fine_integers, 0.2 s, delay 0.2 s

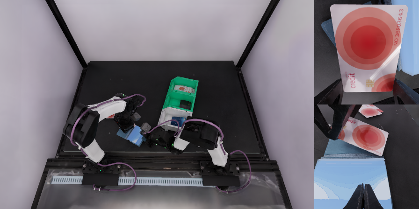R 184 107 31, 44 79 -42, 87 -49 0, 0. L 205 214 54, -11 22 -97, -74 -67 -7, 53. Camera -182 -3 965, 51 3 -86, 2 -100 -2
18415,10672,3122,-19579,-11531,-12477,0,20500,21436,5393,-27163,12000,2888,5313

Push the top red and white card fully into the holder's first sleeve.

18388,10681,3131,-19564,-11535,-12469,0,19725,21814,5009,-27028,12039,3389,4992
